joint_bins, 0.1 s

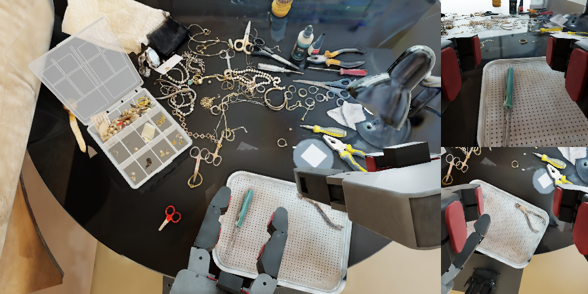R joints 58 90 -12 -96 -50 -74 -103, 363 -127 246, 30 6 -95, 17 -98 -1, 106. L joints -14 -105 157 -115 132 25 -70, 324 8 97, 87 -35 -35, -39 -92 -3, 105. Camera 253 93 753, 30 -3 -95, -2 -100 3

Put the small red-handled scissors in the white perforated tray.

128 128 128 128 128 128 128 255 128 128 128 128 128 128 128 253
